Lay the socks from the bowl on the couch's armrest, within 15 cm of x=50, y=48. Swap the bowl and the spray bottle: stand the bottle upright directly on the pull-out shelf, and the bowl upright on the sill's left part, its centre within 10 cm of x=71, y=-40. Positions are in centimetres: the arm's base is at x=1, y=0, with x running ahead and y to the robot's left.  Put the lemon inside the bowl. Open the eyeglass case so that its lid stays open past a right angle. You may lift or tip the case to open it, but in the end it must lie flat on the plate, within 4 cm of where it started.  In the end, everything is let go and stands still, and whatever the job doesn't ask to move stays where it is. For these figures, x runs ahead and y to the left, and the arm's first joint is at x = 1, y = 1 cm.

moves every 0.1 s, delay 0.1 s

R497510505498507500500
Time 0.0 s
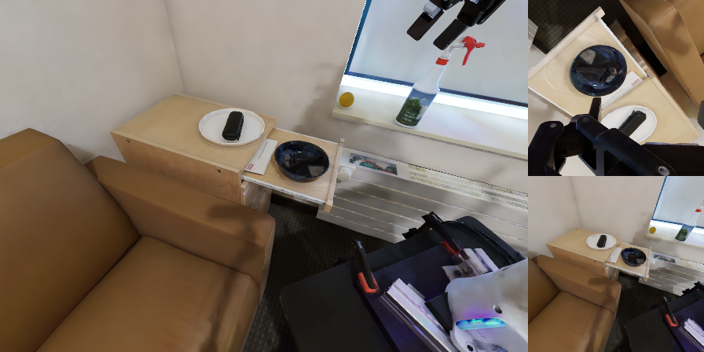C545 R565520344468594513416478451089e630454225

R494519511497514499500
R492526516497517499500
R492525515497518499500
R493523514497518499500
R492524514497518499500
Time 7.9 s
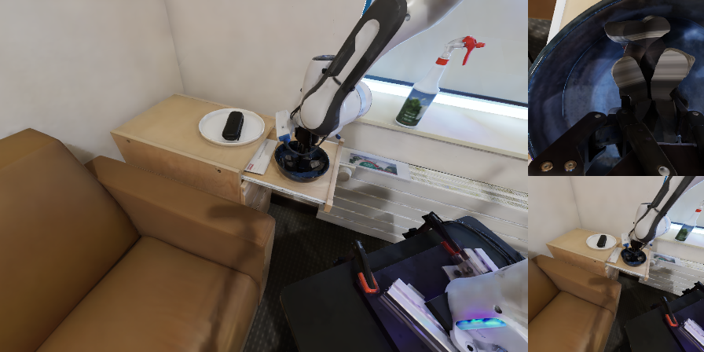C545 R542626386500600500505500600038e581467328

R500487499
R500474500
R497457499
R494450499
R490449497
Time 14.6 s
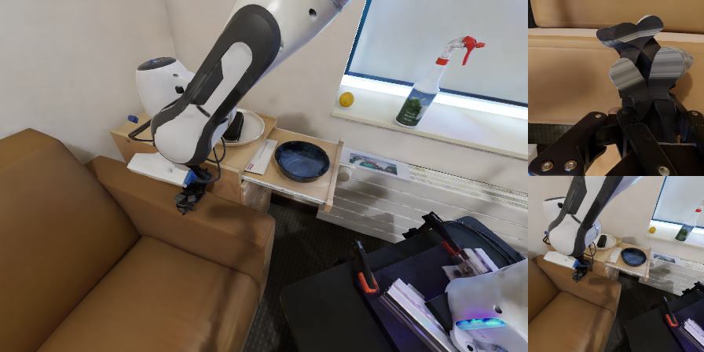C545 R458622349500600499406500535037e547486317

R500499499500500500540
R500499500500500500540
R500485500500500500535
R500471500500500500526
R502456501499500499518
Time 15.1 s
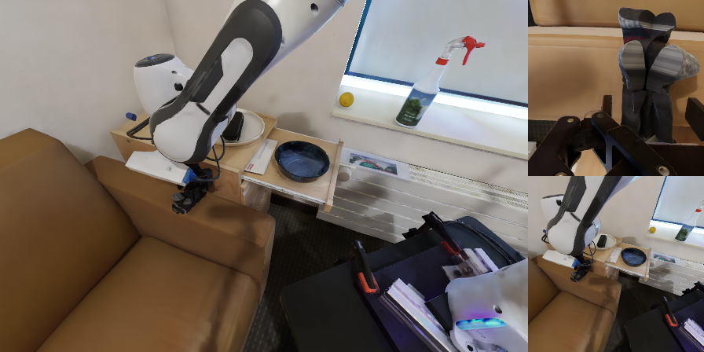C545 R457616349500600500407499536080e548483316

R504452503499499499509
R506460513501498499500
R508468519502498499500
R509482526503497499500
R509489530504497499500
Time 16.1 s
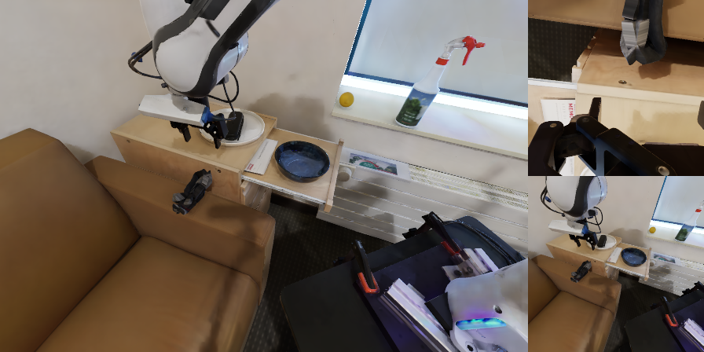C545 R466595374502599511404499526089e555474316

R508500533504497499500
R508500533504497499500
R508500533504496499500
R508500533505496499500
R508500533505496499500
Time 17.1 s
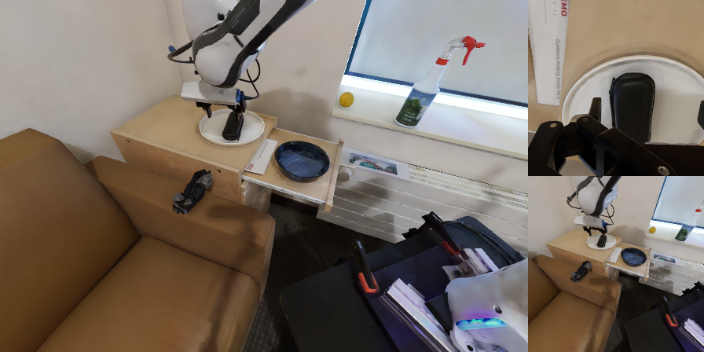C545 R476595410503596527401499514089e557481323

R503500517502498499500
R504499517503498499500
R506500522503498499500
R502501512
R501501509501499500500
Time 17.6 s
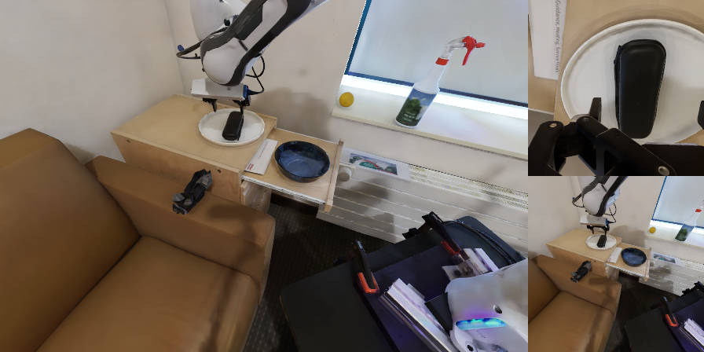C545 R478595418503595530401500511089e557485326

R501499509
R502500511502498500500
R502501510
R501501507
R501500507
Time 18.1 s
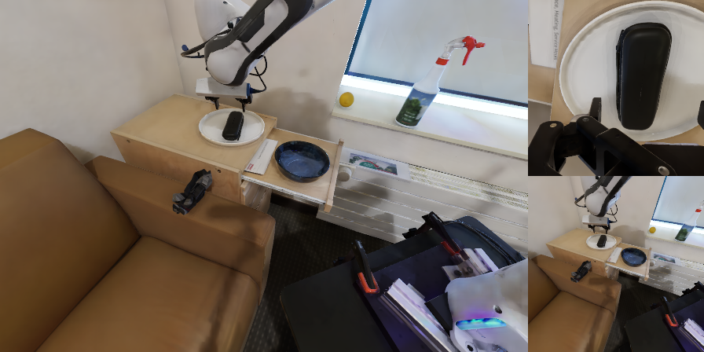C545 R479594422503595532400500509089e557486327

R501500508501499499500
R502501507
R501501504
hold
hold
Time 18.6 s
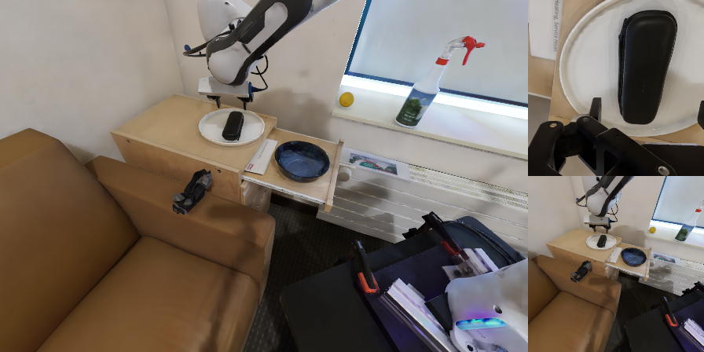C545 R480594425503594533400500508089e557489328

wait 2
R498513500
R497526501
R497532504
R498525506
R499517506
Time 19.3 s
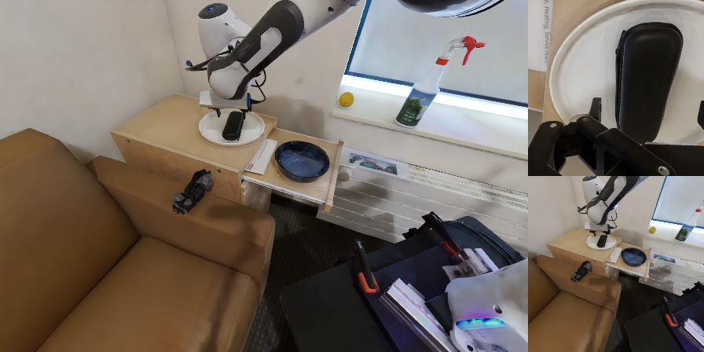C545 R479606426503594533400501508089e555495329

R498509503
R499508503
R500508504
R500510505
R499509504
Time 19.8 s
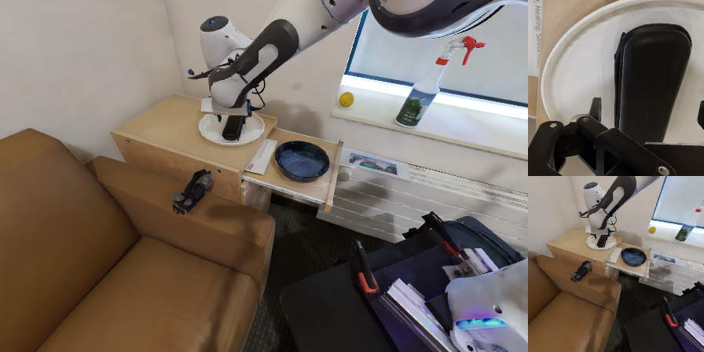C545 R479611427504594533400501508089e554501330

R499506503
R500505503
R500507503
R500507503
R499503502
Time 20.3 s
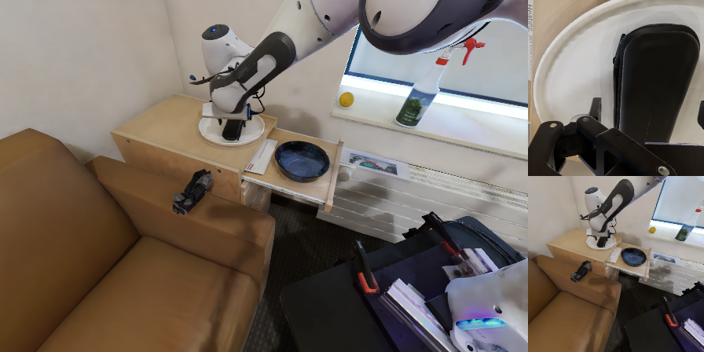C545 R479615429504594533400501508089e554505331

hold
hold
hold
hold
R500501500500500500460
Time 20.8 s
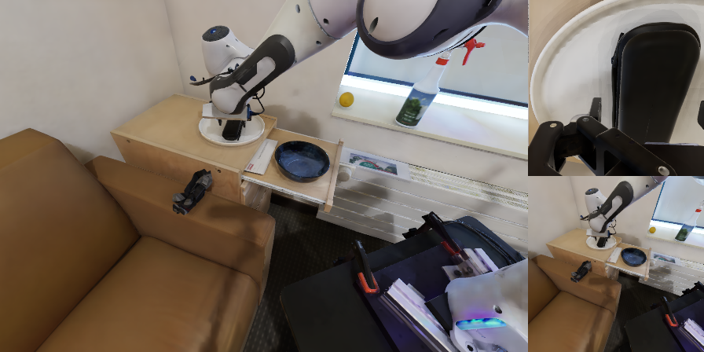C545 R479615429503594533400501508089e554506331

R501501500500500500460
R500501500500500500460
R500500500500500500460
R500500500500500500460
R500501500500500500460
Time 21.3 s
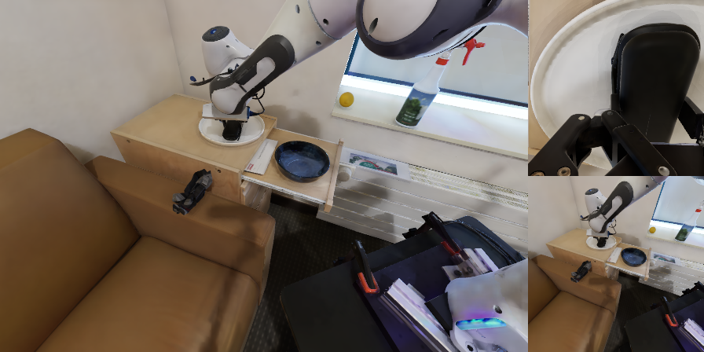C545 R479614429503594533400501508055e554506331

R500503500500500500460
R500502500500500500460
R500502500500500500460
R500502500500500500460
hold
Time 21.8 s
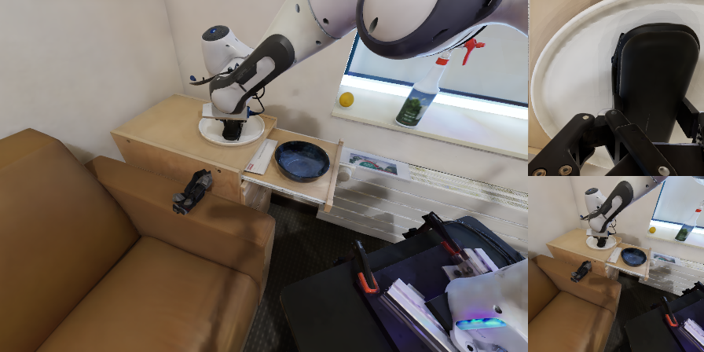C545 R479614429504594533400502506053e553506330

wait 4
R501497500500495495490
R502493501500489489490
R503491501500488485490
R501491502501489486490
R501493502502489486490
R502494503503488487490
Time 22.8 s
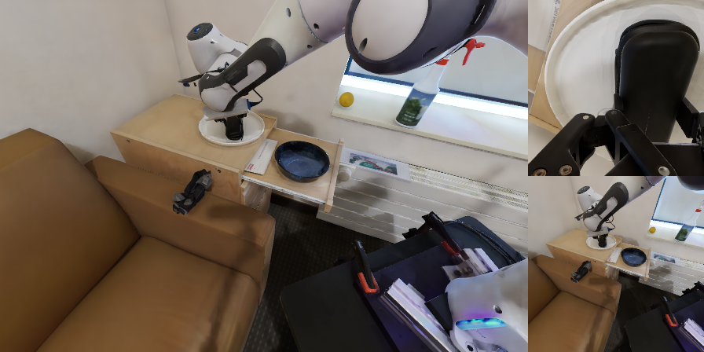C545 R480612429518592536404524486053e550510328

R501493503503488487490
R501493502504489487490
R501493502505489486490
R501494501505488487490
R501494502505489488490
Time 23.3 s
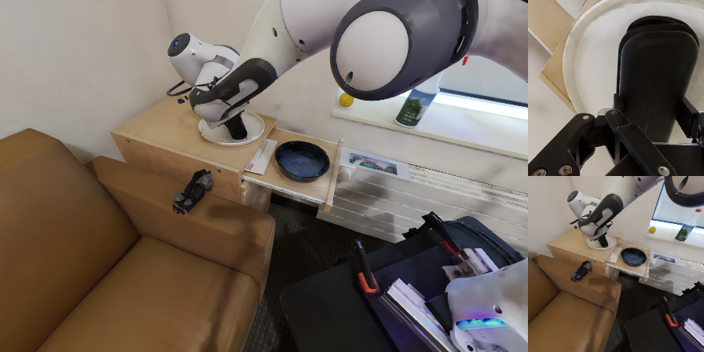C545 R480610429530583547418548468053e545513324

R502494503506489488490
R501494501507488488490
R501495500508488488490
R502494500508488489490
R501494501508489489490
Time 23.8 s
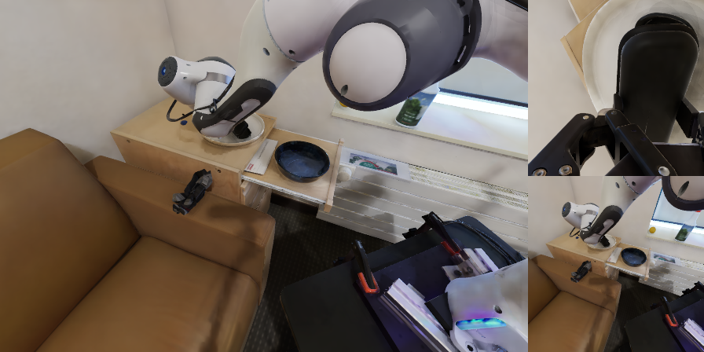C545 R481609429535569564440569458053e541512319

R501496500509489490490
R501497500510488490490
R501498499506493495490
R502497500
R500496502
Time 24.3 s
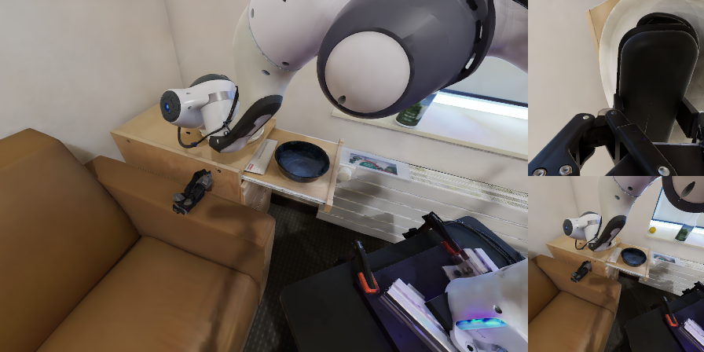C545 R482609429533557576456580459053e538509315

R500497501
hold
R500498500
R500498500
hold
hold
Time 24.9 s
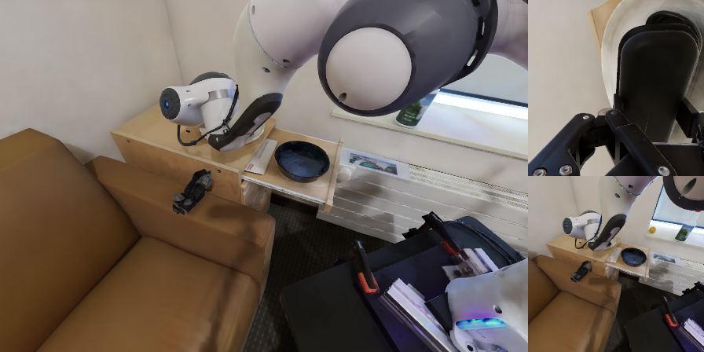C545 R482608429533557576456580459053e539509315

hold
hold
R500500500500500500536
R500499500500500500536
R500499500500500500536
R500499499500500500529
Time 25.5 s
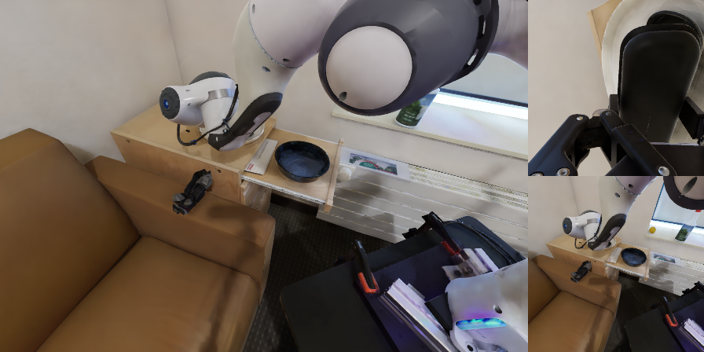C545 R481608429533557576456580459069e540507316

R502499501495500505520
R503498503490500511512
R505497506487499514500
R505500504487499513500
R501505499488500512500
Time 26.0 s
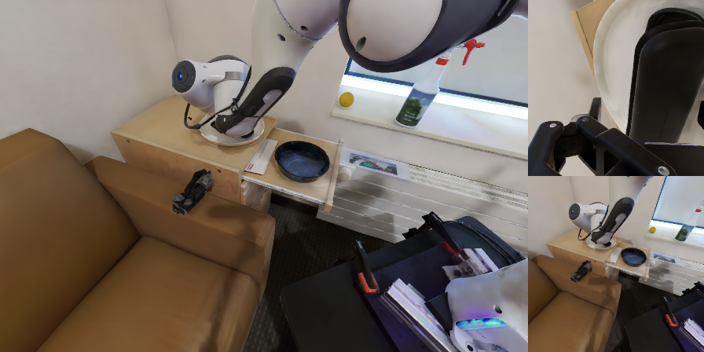C545 R483607431521573565443563448089e545500321

R499505498488500512500
R498506498488500513500
R498507497487499513500
R494507493488499513500
R490507490488500513500
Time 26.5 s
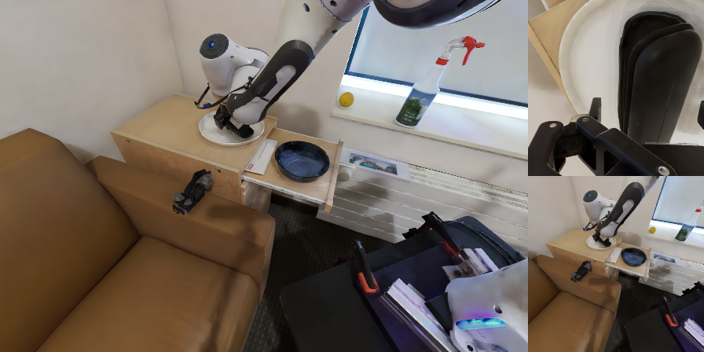C545 R481610429502588548431536437089e554496328

R486502486490500510500
R484496485491500508500
R481492482494500506500
R482492481496500504500
R481496480497500502500
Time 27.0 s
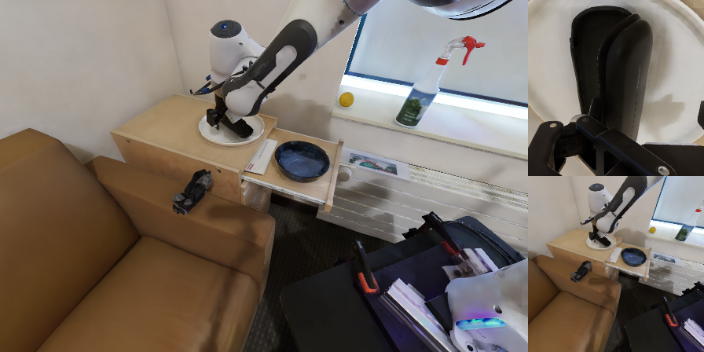C545 R471607420488593535428516433089e557494330

R479499480498500502500
R479501480
R479502481
R491486492
R501471503
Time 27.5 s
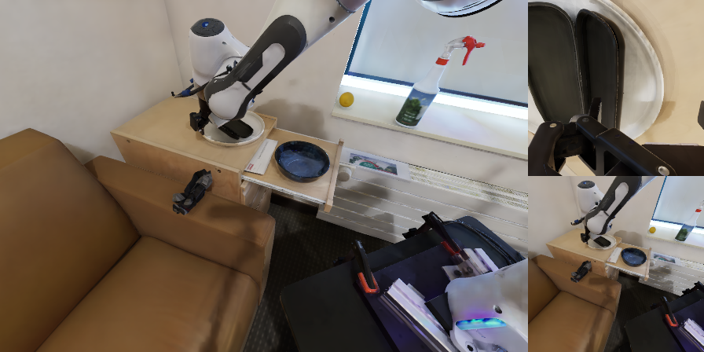C545 R462606411487593534428515432089e556491328

R511457511
R512457507
R507477502
R503496500
R499507499
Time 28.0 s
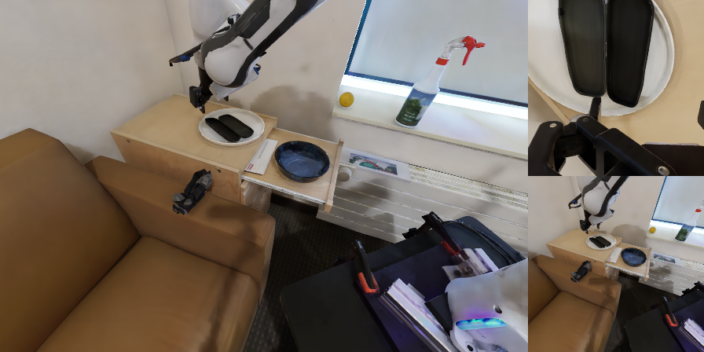C545 R466590414488593534428515433089e559482326

R498503501
R500498502
hold
hold
hold
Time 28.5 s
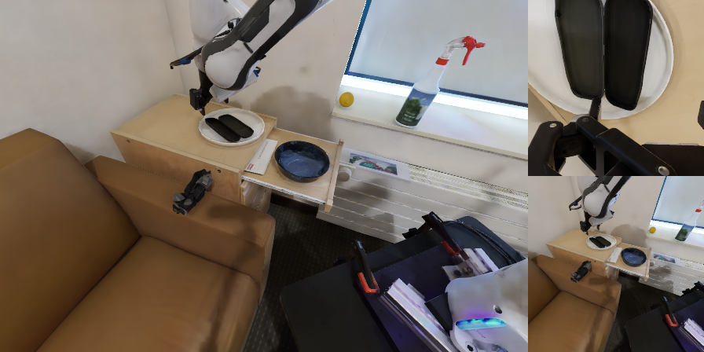C545 R466590415487593534427515433089e559482326

hold
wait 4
R511494501499501500471
R522488502498501500471
R531482502498501500474
R531482500498500500484
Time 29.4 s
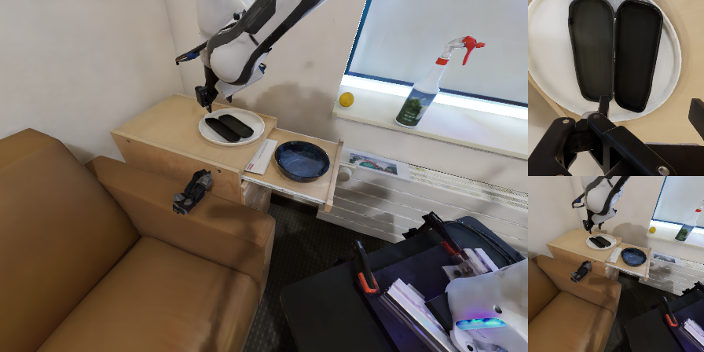C545 R473586416488594533426514434067e563477325

R529485499497500500493
R529484500497501500500
R531483502
R531483500498501499500
R530484499497501499500
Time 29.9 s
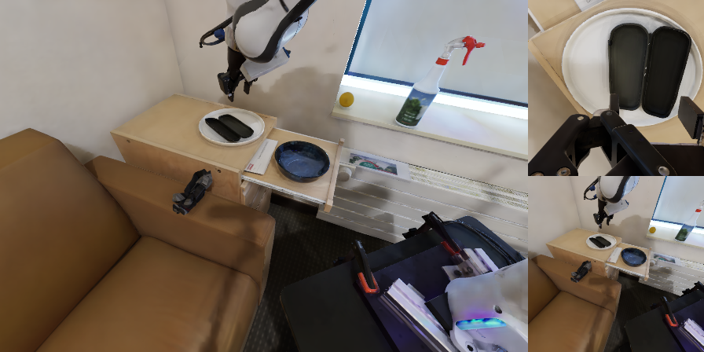C545 R489577417489595530425512435060e573466323

R530484500497501499500
R530483500
R530483500498500500500
R530483500497501500500
R530484501497501499500
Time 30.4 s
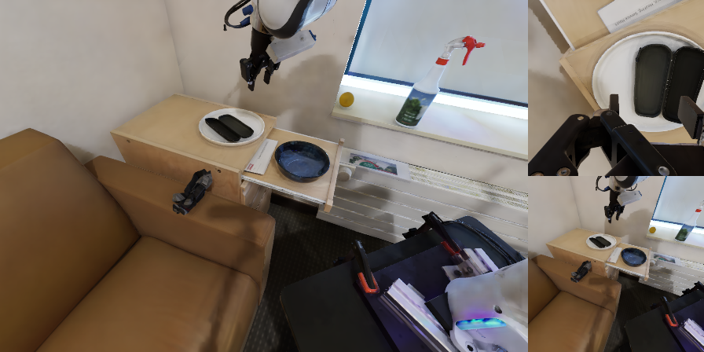C545 R505568418491596526424510436060e581458319

R530483500
R529484499498501500500
R530484500497501500500
R530483501497500499500
R529483500498500499500
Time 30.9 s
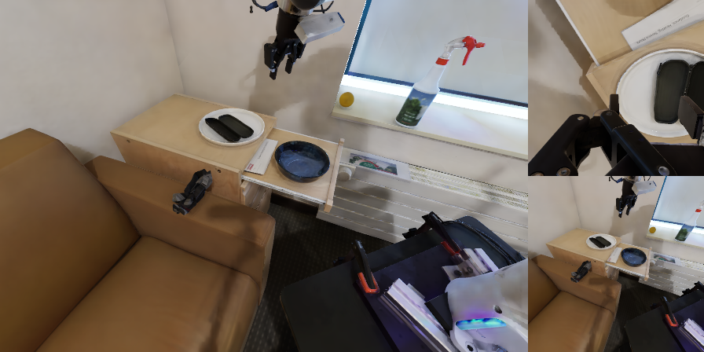C545 R521559420492597523423509437060e588452314

R529483499498501499500
R530484500497501500500
R530484501
R530484501498501499500
R530484500498501499500
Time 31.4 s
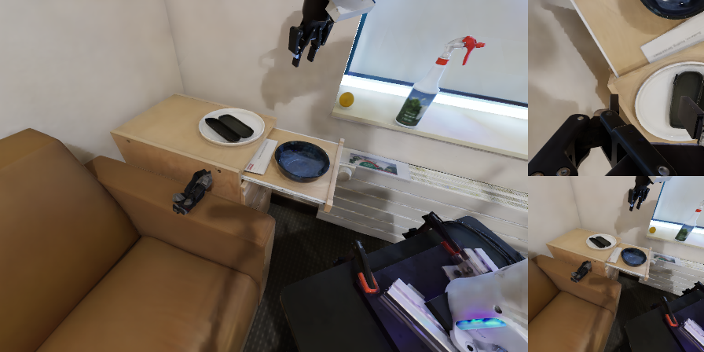C545 R538550421494598520422507438060e593447308

R529484501497501499500
R531485502
R531486502498500499500
R530486501498501499500
R531486502497501499500
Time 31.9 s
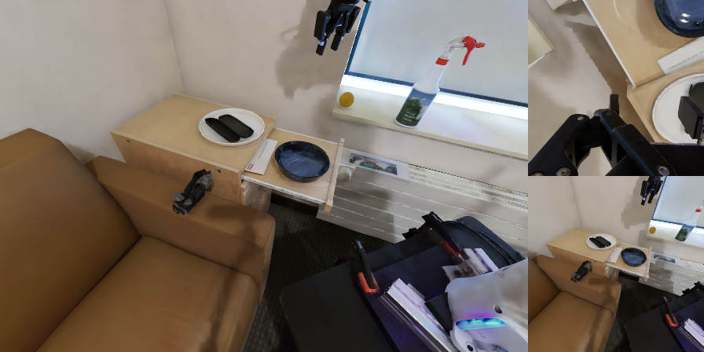C545 R554542422495599516420506440060e597444304

R531486503
R531487503498501500500
R532488503
R531488503498500499500
R531489504497500499500
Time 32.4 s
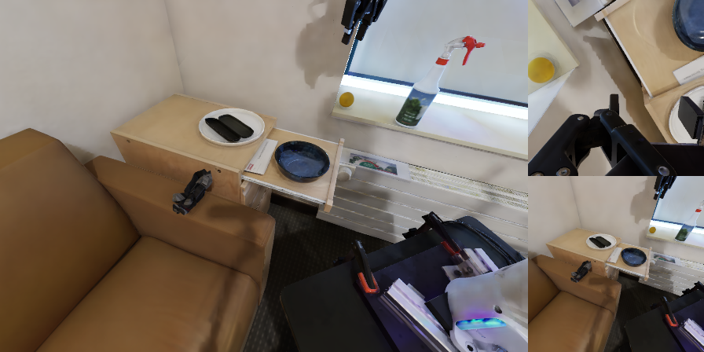C545 R571535424496599514420505441060e600443301

R532489504497501499500
R532490505
R532492505498501500500
R532492504
R533491505498500499500
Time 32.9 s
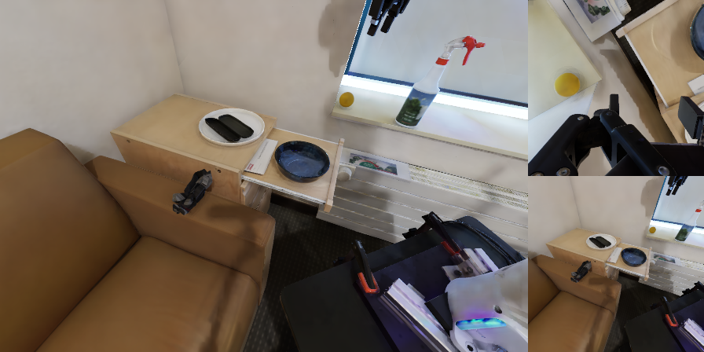C545 R588530427497599510418503442060e603443302

R532492505498500499500
R532493506497501499500
R533494507
R533494507498501500500
R533495506
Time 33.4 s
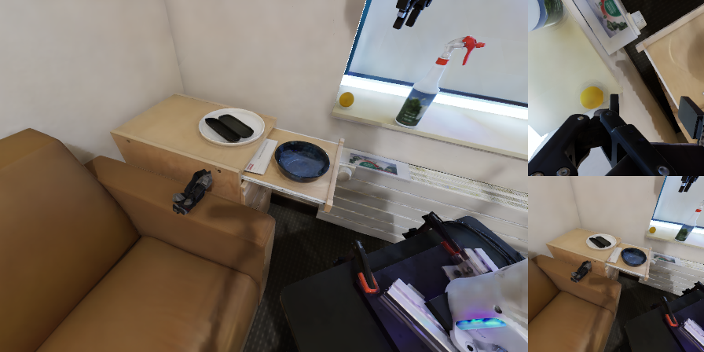C545 R606526430498600508417503444060e607445305

R533495506498500500500
R533496506498500499500
R532496507
R533496507498501499500
R534497507
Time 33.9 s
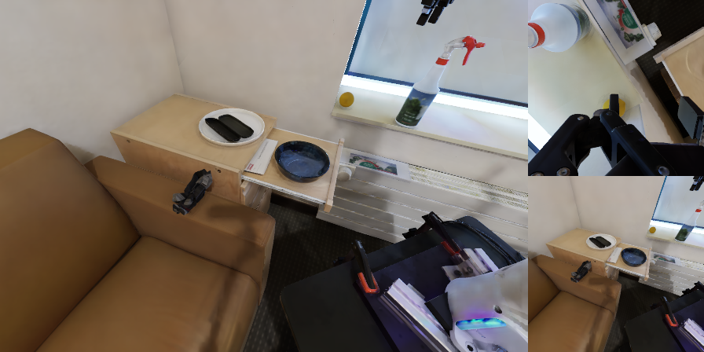C545 R623524433499600505417502445060e611448310

R534497508498500499500
R533498507498500499500
R534497507498501500500
R534497507498501500500
R534497507
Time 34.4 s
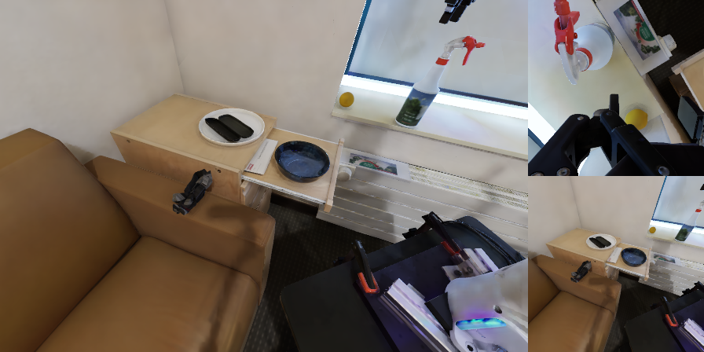C545 R642523437499600503416501446060e616453317

R518498505
R516499504498500500500
R518498503
R524498505499501499500
R513499503
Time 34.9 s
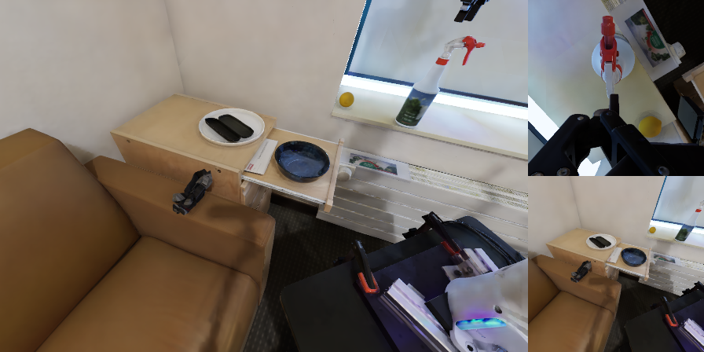C545 R653522440500600501416500446060e620458322

R507499501
R509499501
R514500501
R510501502498500500500
R506499501
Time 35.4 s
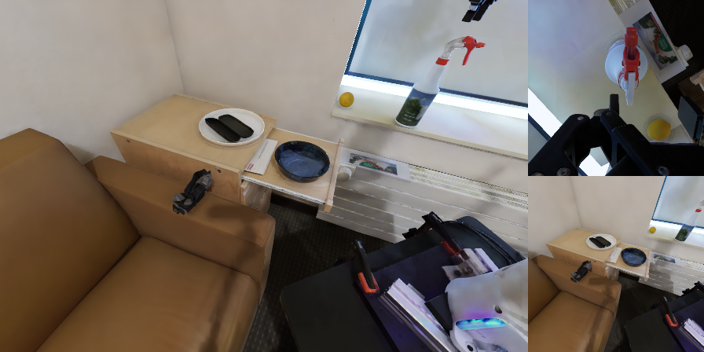C545 R657522441500600501416500446060e622461325

R507498501
R509499500
R509500501
R505501501
R502500500
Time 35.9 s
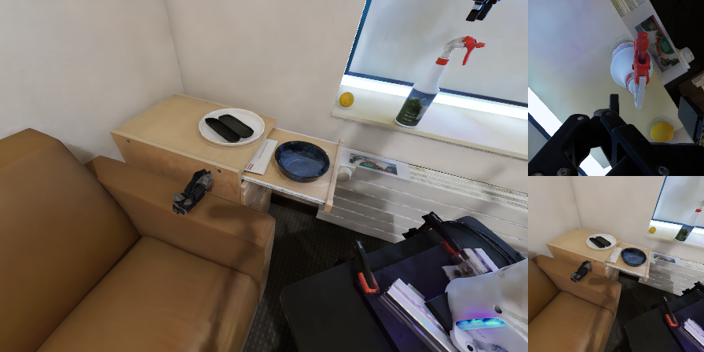C545 R660521442500600500416500446060e623464327

hold
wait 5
R497510504500499500500
R493521508500497500500
R493528510
R497525507500498499500
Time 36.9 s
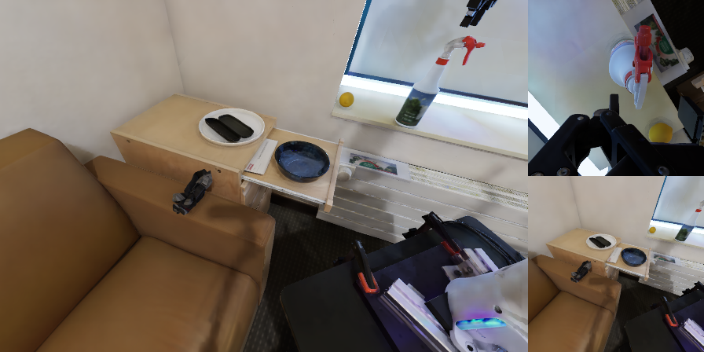C545 R658528444500600499417499444060e623465328

R499517503
R499509502
R499509502
R500509501
R501511501
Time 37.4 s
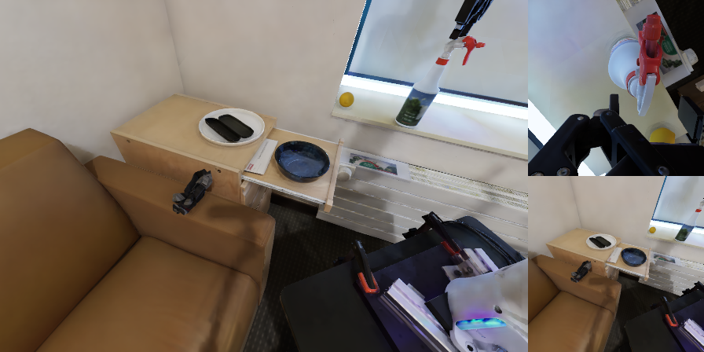C545 R658534444500600499418500443060e623466329

R501509501
R500508501
R500508501
R500508501
R500506501
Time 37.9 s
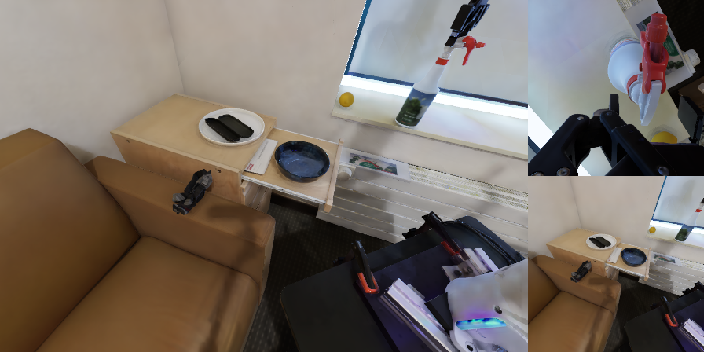C545 R658539445500600499418500443060e623466329

R500504501
hold
hold
hold
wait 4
R500501500500500500460
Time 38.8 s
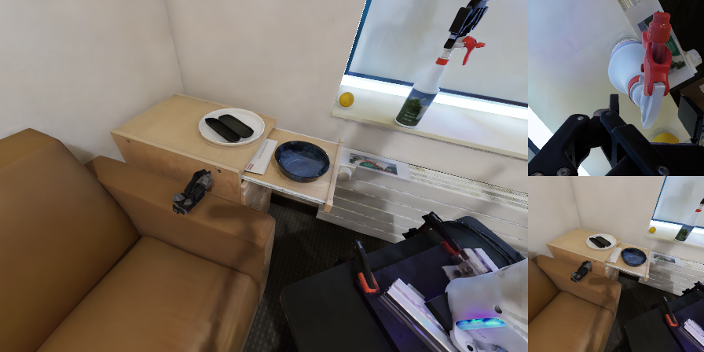C545 R658540445501600499418500443060e623466329

R500501500500500500460
R500501500500500500460
R500500500500500500460
R500500500500500500462
R500500500500500500471
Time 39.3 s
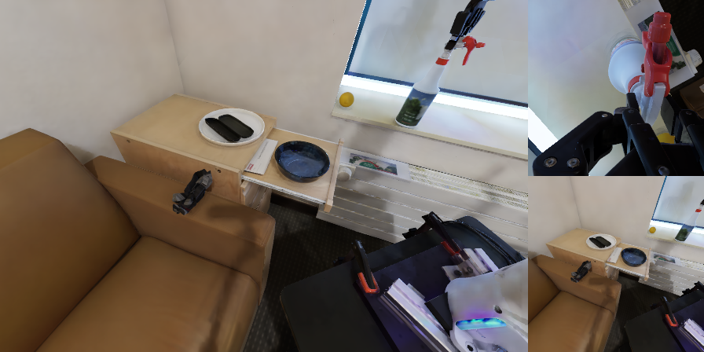C545 R658540445501600499418500443020e623466329

R500500500500500500480
R500500500500500500483
R500500500500500500483
R497488499500500500483
R493476498
R480476494
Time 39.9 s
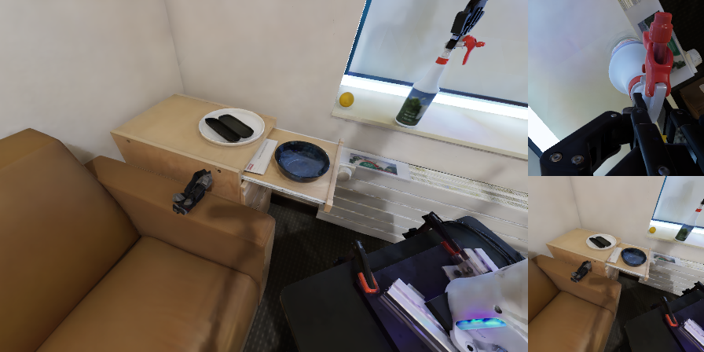C545 R657536445501600499418500443017e622464328

R471488491500501500490
R466501491
R468501492501502500490
R469498491
R468498490
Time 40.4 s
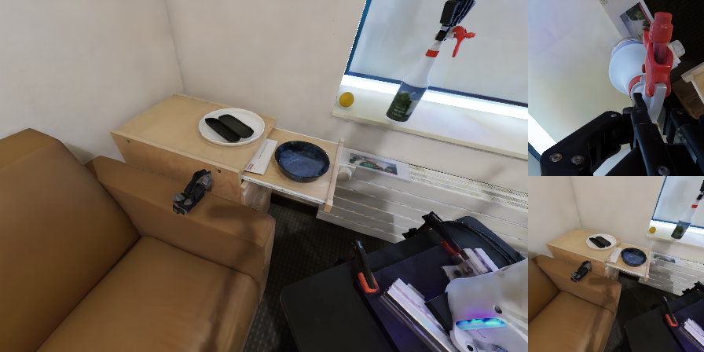C545 R640533441500600499417500445017e616458323

R467499491500501500490
R468499491
R469498492500502499490
R469499492
R468499492
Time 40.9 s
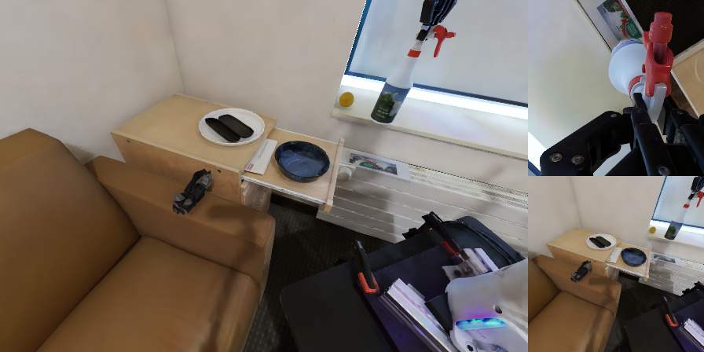C545 R622534436500600499415500447017e610452318

R468499492501501500490
R469499493501502500490
R468499494
R467499495500501499490
R467499496
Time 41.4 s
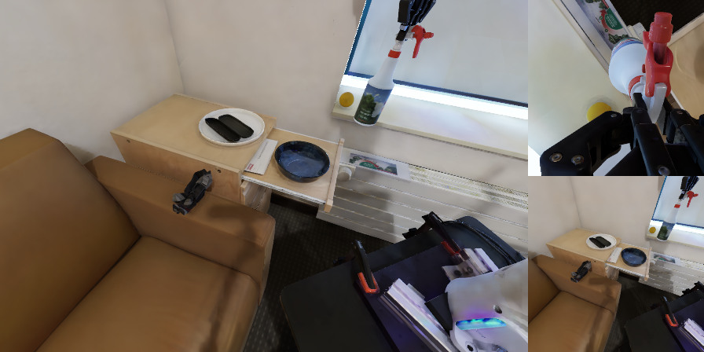C545 R604534433500600499414499449017e606450314

R468499496500502499490
R468499497
R468499498
R468500499501501500490
R468500500501502500490
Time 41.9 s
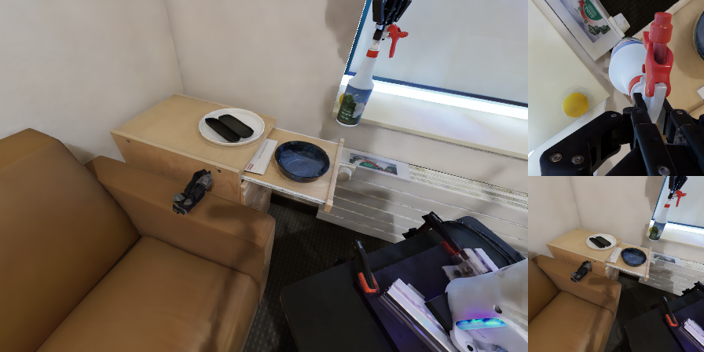C545 R584535432500600499413500451017e600450314

R468500501
R467500501500501499490
R467500502
R468500503500502499490
R468499504
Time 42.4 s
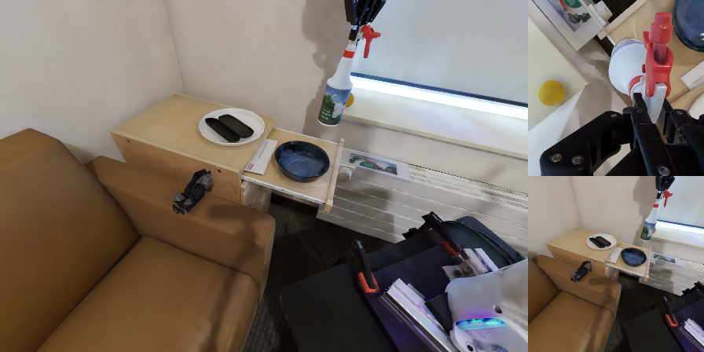C545 R568536432500600500412500453017e596452316

R468500503500501500490
R468500503500502500490
R468500504
R467499504
R468503503500501499490
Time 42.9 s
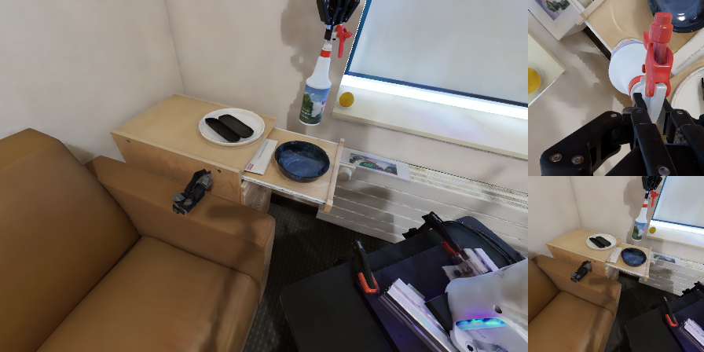C545 R550537434500600500411500455017e590456321

R470507503500502499490
R477516503
R482523504
R492527503
R498525502
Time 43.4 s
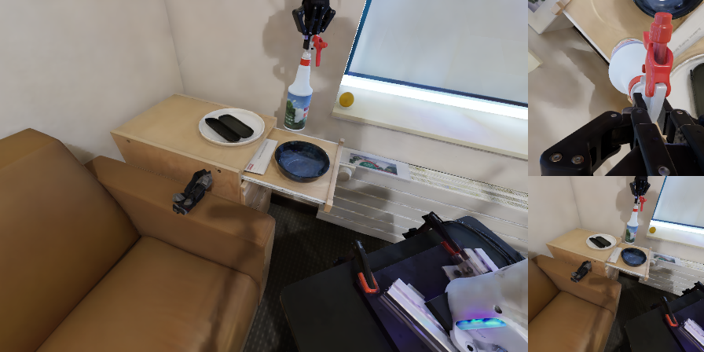C545 R538548435500600499410500457017e586462325

R501517500
R501512501
R500511501
R500511501
R500508501
